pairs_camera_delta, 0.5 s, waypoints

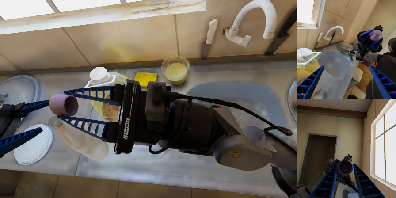R -123 11 284, -95 -18 -25, 9 -93 35, 35. L -224 36 385, 95 -32 6, 22 49 -84, 100. Camera 706, -21 -47 -86

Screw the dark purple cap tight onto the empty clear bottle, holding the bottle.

R: position x=+0 y=+0 z=+0 rotation rx=-0.1 ry=+0.0 rz=+0.0 grip=-35 | L: position x=+32 y=-12 z=-47 rotation rx=-26.1 ry=+22.1 rz=+10.4 grip=+1
